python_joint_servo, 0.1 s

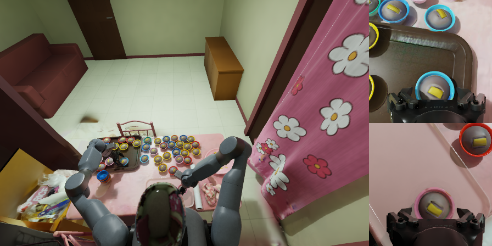R joints 54 70 -115 121 124 -22 24, 326 -56 24, 10 14 -99, 83 -55 0, 89. L joints -18 -41 63 -40 -24 -3 75, 584 433 29, 7 -34 -94, -98 -20 0, 88. Camera -81 -64 1206, 67 -2 -74, -5 -100 -2
right.servo_j([0.949, 1.227, -2.000, 2.110, 2.170, -0.382, 0.414])
right.gripper.move(0.089)
left.servo_j([-0.307, -0.710, 1.099, -0.691, -0.426, -0.054, 1.309])
left.gripper.move(0.088)

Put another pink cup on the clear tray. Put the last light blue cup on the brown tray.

right.servo_j([0.953, 1.226, -2.000, 2.112, 2.171, -0.382, 0.412])
left.servo_j([-0.309, -0.712, 1.099, -0.689, -0.426, -0.053, 1.310])
left.gripper.move(0.089)
